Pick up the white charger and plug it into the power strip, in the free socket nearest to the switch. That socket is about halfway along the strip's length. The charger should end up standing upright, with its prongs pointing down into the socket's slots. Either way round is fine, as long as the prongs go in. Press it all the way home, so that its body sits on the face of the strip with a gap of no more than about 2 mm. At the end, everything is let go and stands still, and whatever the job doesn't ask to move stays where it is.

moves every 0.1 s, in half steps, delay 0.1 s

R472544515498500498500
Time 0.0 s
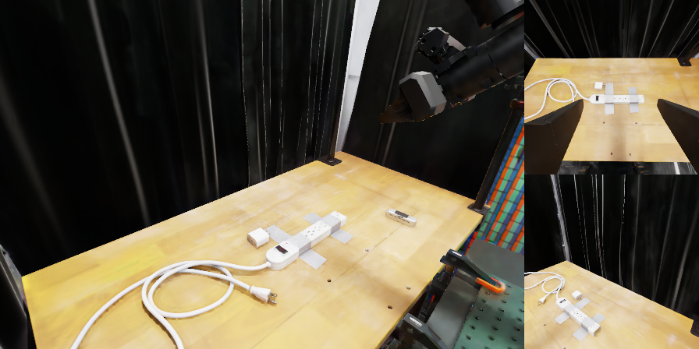C526 R558532375447565555572500569087

R442588527493498497500
R426612534491498495500
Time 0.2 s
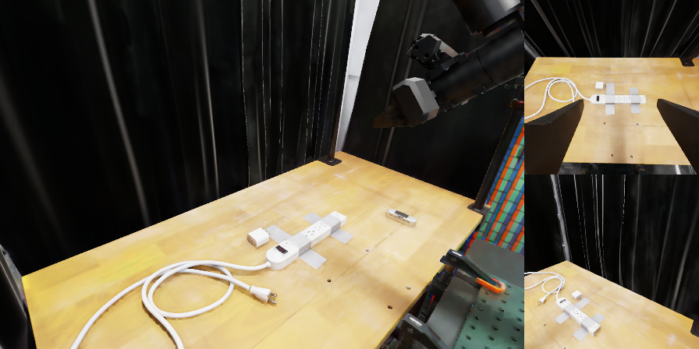C526 R554537377447566554571500570086

R429608536493500495500
R431608535495500495500
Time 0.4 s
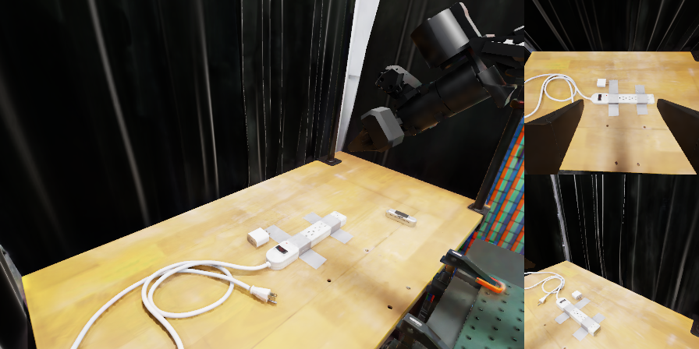C526 R549546379447568551571501571086

R428608534495500495500
R429606536495502495500
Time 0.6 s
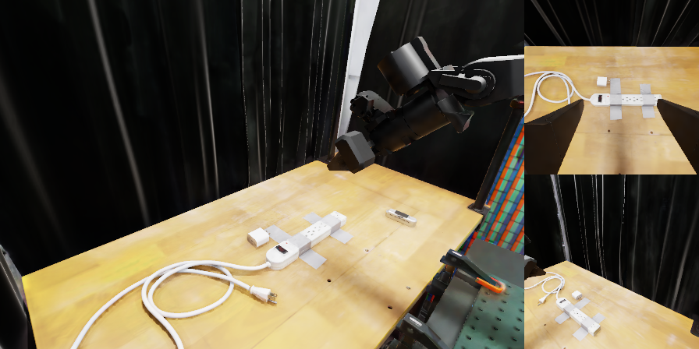C526 R540560384449570550571501570086

R429606536493502495500
R429606536495504495500
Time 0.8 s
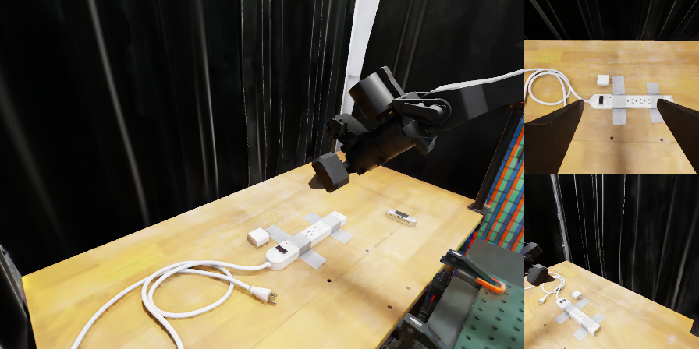C526 R533572387451572549571501570086

R429606536495504495500
R429606536495504495500
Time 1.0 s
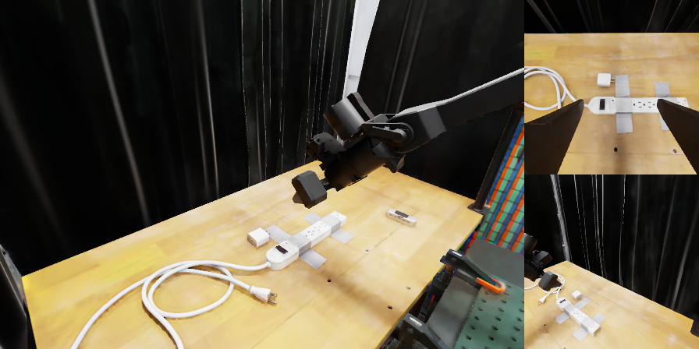C526 R526583390454575548572501569086

R429606538495504495500
R429606536495504495500
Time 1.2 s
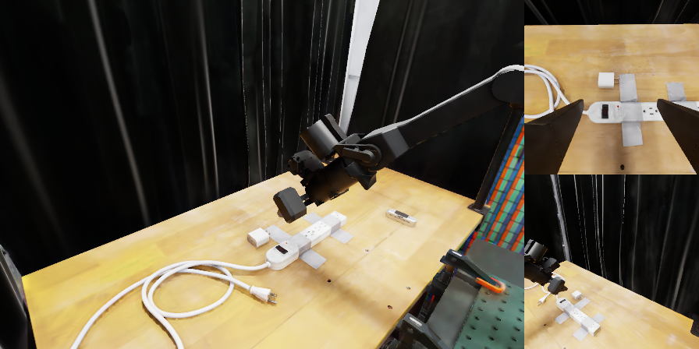C526 R519594393456576547573500568086

R429606536497504494500
R457560521
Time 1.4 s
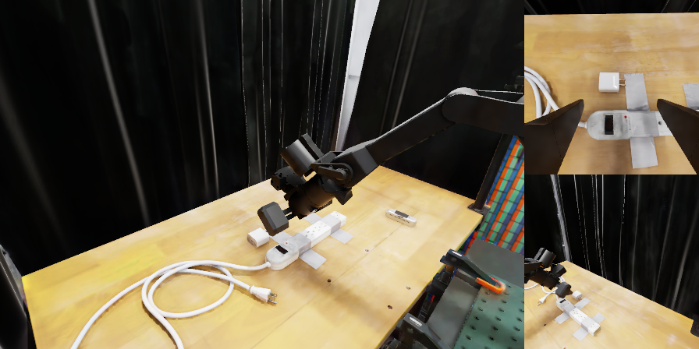C526 R513605397458578546574500567086

R485518508
R498496502
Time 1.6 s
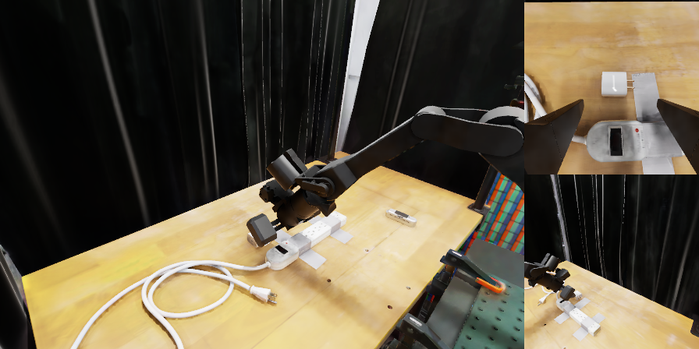C526 R509611398460579546574499567086

R498496502
hold
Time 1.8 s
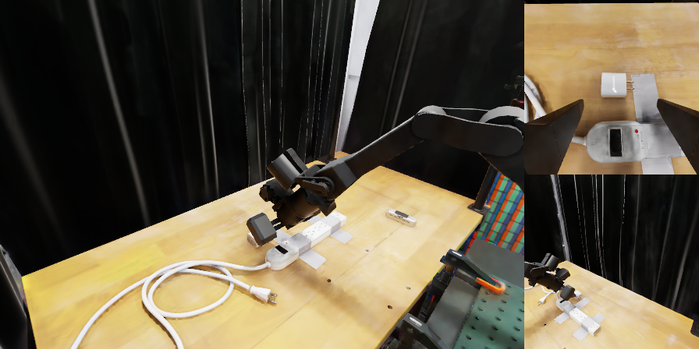C526 R509611398459579546574499567086

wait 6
R489516518498500500495
R475532534498500498495
R471538537
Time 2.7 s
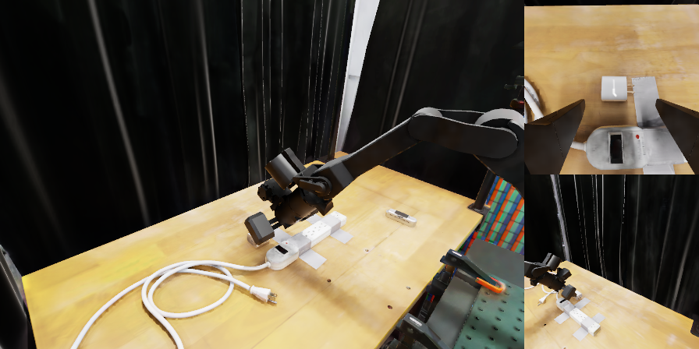C526 R507612401459579546575499566081

R474540530
R479540522
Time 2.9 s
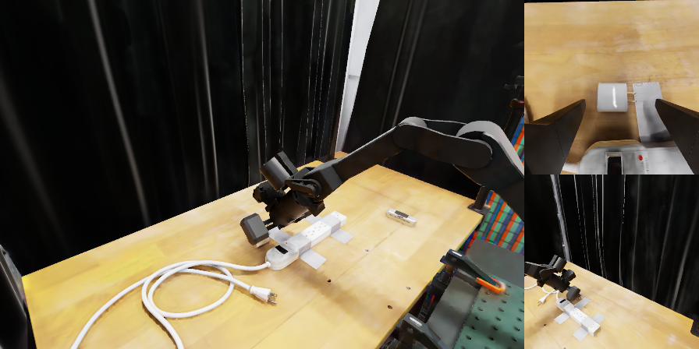C526 R505617404460579546575500566082

R484538517
R493524509
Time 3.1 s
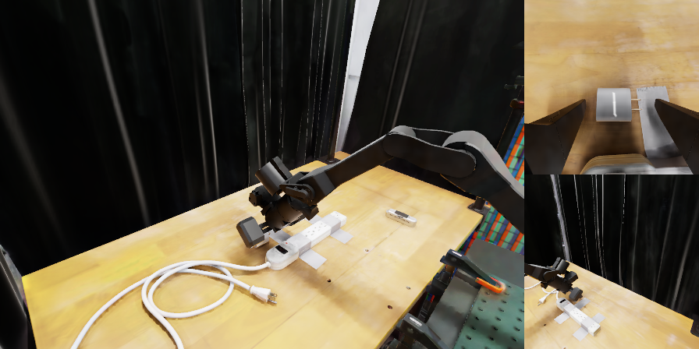C526 R503621406460579546575499566081

R499508504
R500500500500500500466
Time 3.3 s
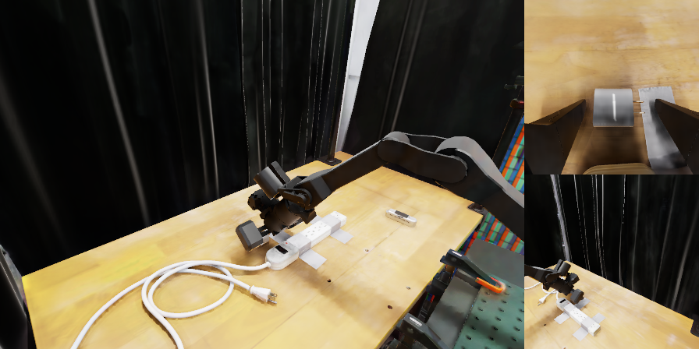C526 R503623407460579546575499566081

R500498500500502500466
R498500498500500500480
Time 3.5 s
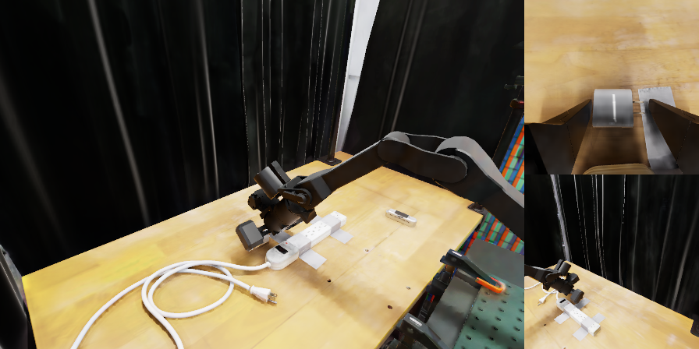C526 R503623407460579546575499566060

R500502500500500500494
R500500500500500500494
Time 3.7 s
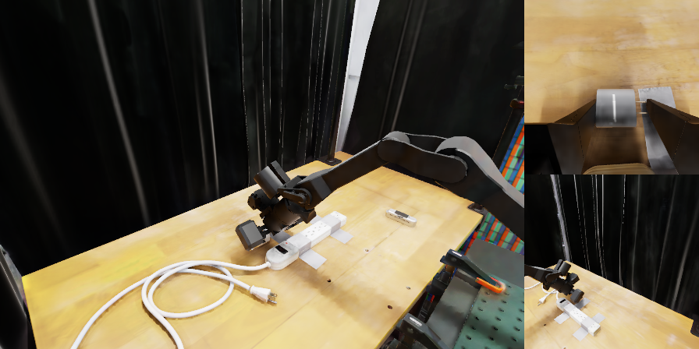C526 R503623407460579546575499566053

R500500500500500500494
R502460500500500500504
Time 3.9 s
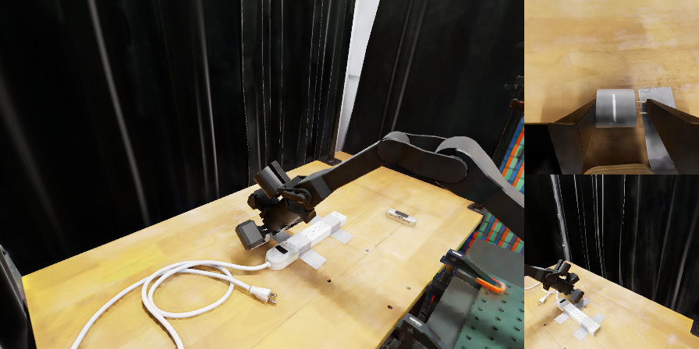C526 R503623407460579546575499566053

R500420500
R498438500
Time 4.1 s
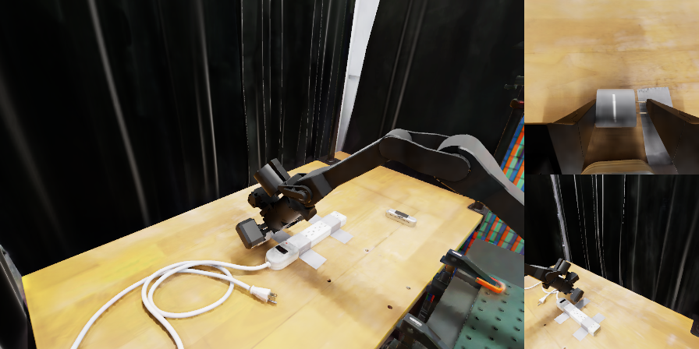C526 R503619407460580545575499566053

R498476500
R502504498
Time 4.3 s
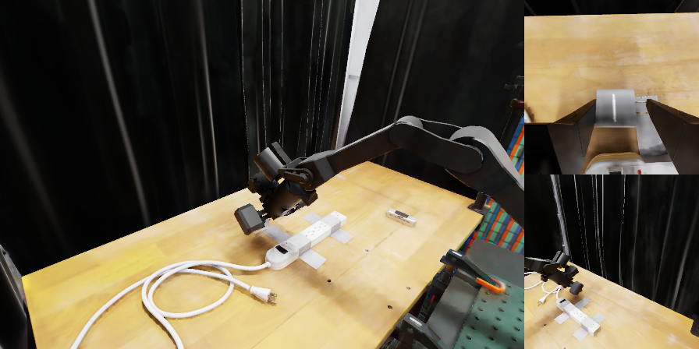C526 R502612407460579546575500566053

hold
hold
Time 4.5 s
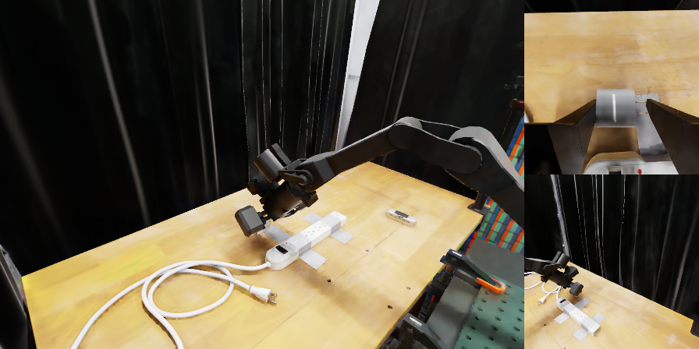C526 R502613407460579546575500566053

hold
R542490473476504488500
R589482449450508476500
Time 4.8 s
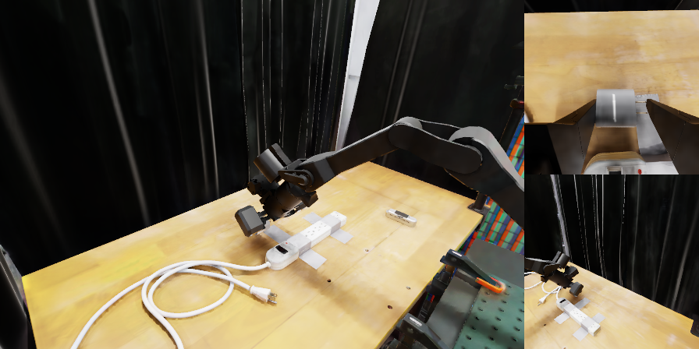C526 R503612406461581544575500566053

R613478435434514470500
R611480436435516472500
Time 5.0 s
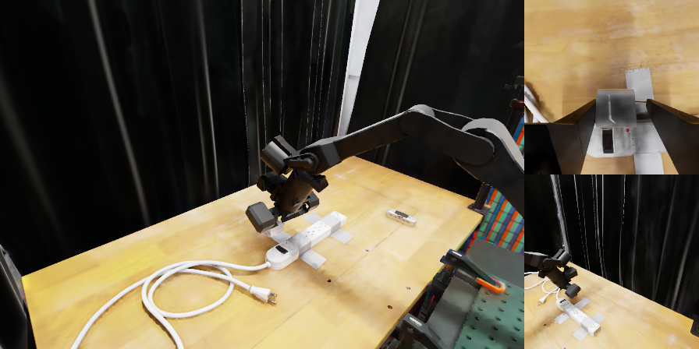C526 R513610400471591528578505563053

R609490432433520472500
R609496434433526472500
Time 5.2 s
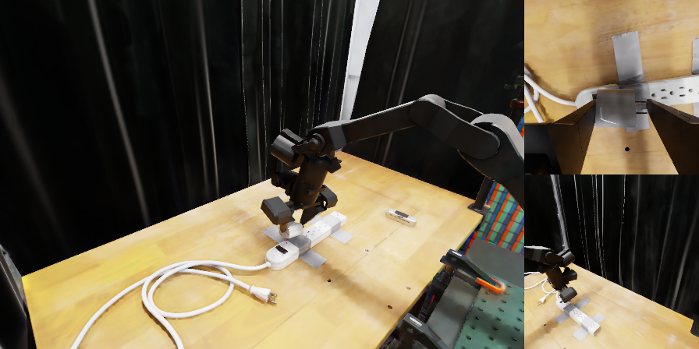C526 R524607394482598508582510556053

R609506434433532472500
R607514434433536474500
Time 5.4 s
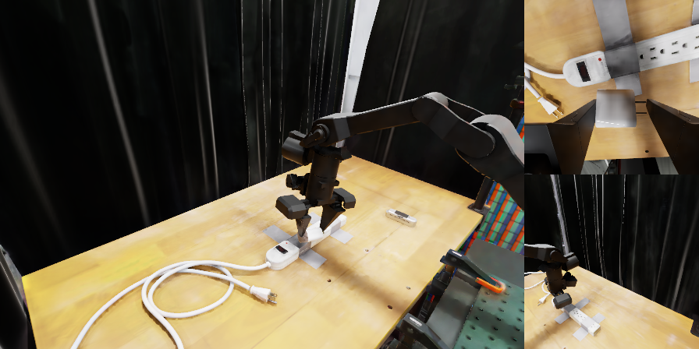C526 R532606389489599492587513548053

R603522435433540476500
R601528435433542476500
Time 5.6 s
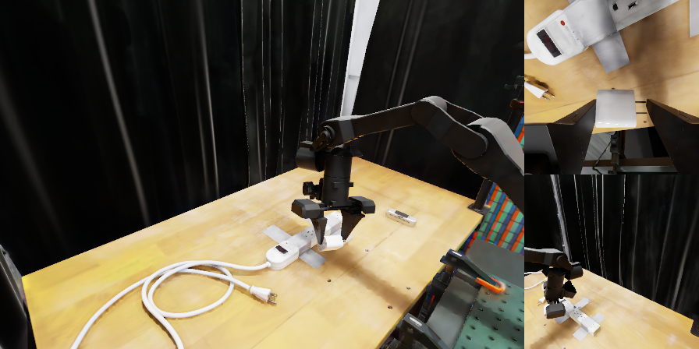C526 R545607381497594466595514529053

R594534441440542477500
R585534448446542480500
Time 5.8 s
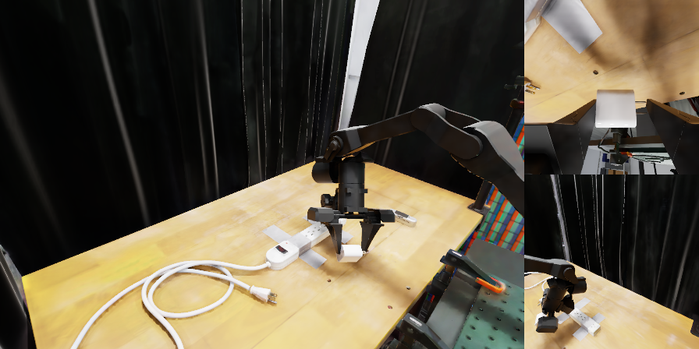C526 R553609377497587451598512516053

R559536462461532486506
R538536474474524492500
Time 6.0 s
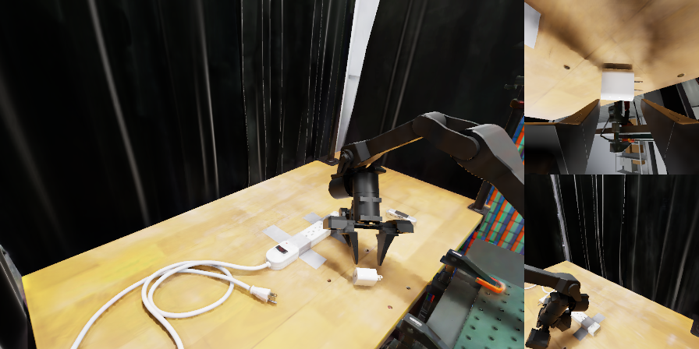C526 R563613371494575434600505496047

R518536487487512496500
R507536495494504499500
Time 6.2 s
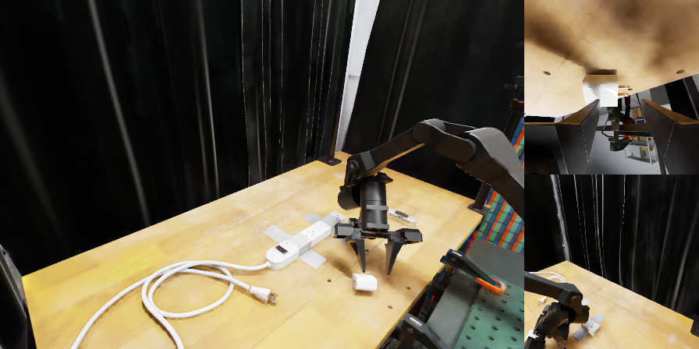C526 R566616369491570429599502489047

R500500500500500500500
R500500500
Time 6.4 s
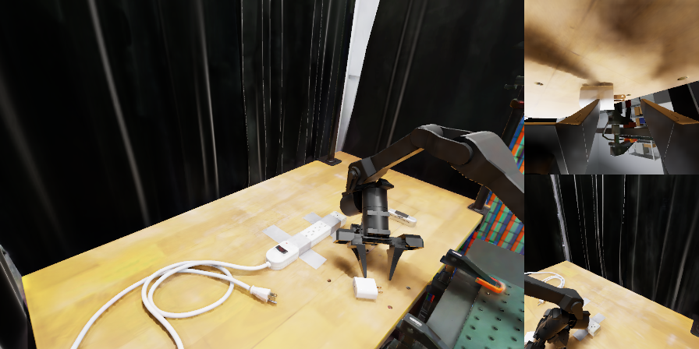C526 R566619368490569428599501488047

R502508500
R502508498
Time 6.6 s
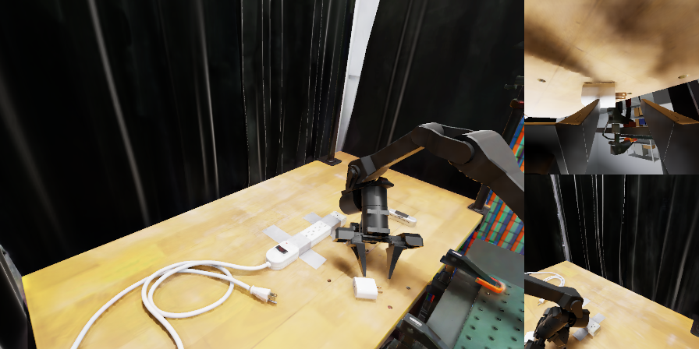C526 R566618369490569428599502488047

hold
hold
